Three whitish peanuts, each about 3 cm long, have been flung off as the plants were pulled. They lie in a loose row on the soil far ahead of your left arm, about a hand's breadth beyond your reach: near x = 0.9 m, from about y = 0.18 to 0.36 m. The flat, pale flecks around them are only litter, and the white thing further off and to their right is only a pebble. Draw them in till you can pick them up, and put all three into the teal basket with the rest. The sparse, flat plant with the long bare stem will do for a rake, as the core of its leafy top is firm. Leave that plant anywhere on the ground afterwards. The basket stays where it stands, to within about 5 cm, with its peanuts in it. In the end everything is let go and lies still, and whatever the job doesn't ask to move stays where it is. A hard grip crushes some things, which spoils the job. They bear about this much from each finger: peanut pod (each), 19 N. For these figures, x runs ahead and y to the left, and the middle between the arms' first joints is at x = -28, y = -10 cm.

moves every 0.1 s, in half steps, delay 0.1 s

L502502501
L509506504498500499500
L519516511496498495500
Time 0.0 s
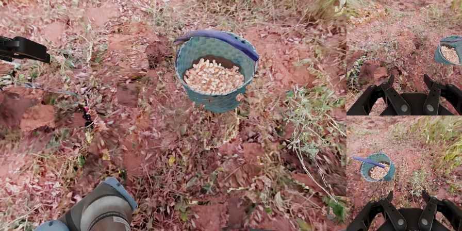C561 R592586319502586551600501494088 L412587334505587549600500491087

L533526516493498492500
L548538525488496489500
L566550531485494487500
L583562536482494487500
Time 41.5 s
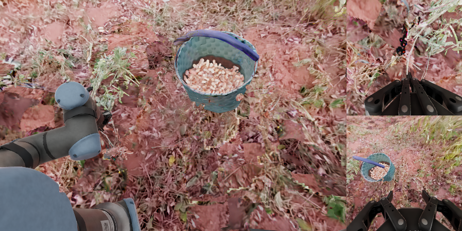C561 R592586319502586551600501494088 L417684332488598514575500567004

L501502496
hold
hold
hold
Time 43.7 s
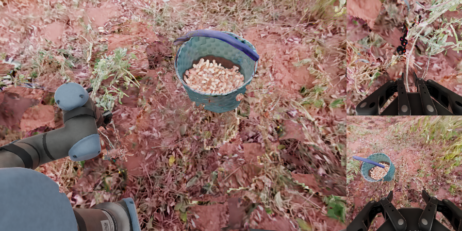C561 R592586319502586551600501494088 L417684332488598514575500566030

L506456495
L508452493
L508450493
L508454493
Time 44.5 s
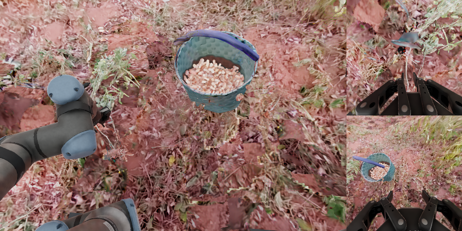C561 R592586319502586551600501494088 L419675331488598514575500566030

L501496498
hold
hold
hold
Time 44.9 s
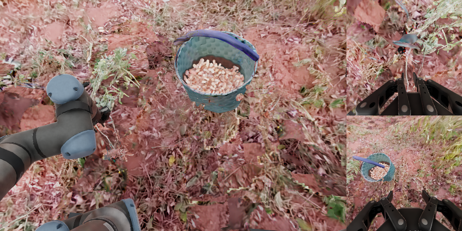C561 R592586319502586551600501494088 L419675331488598514575500566030

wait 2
L499498504
L494494518
L490484540502504501500
L483474567
L478464595502508501500
L469456624502512501500
L463448649500514500500
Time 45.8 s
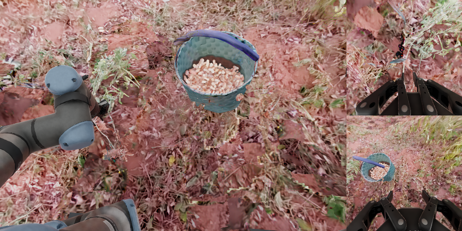C561 R592586319502586551600501494088 L416671339488598515576500565030

L457444674500516500500
L453442696501518498500
L452442715503520500500
L448444730503522500500
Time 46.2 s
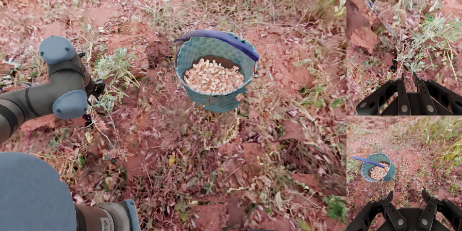C561 R592586319502586551600501494088 L411664361489598516580499560030

L447450741503522500500
L447456749503524502500
L448466754503524502500
L449476755503526502500
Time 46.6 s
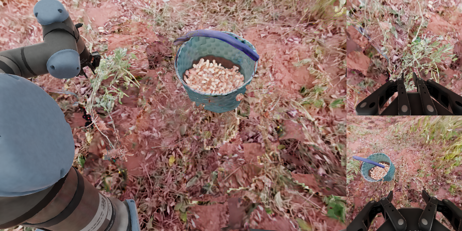C561 R592586319502586551600501494088 L405657390490598519586499552030

L452486752504526501500
L454498746503526500500
L458508737503526500500
L462518725503526502500
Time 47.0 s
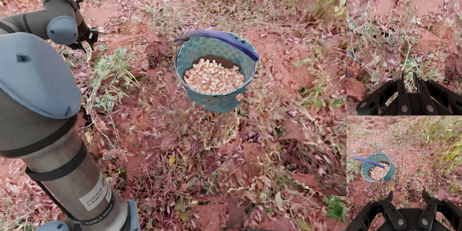C561 R592586319502586551600501494088 L399655420491597521591499542030

L467528711503526502500
L470536696503524502500
L476544678503524502500
L479548661503522502500
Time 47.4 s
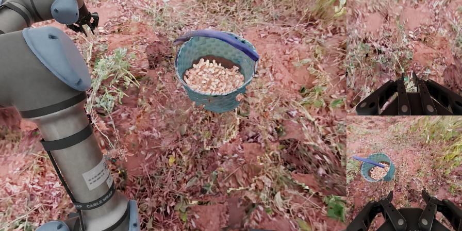C561 R592586319502586551600501494088 L394658445492597524594499533030

L485552643502520501500
L489552623502518501500
L492552606502518501500
L493548587502516501500
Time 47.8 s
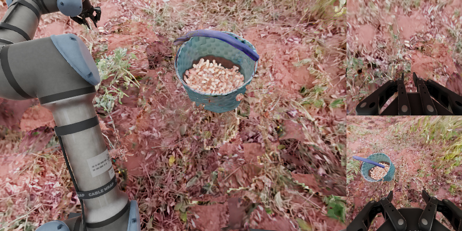C561 R592586319502586551600501494088 L393663462493596525597500525030

L496544569502514501500
L498538553503510500500
L498530536501508498500
L499522524
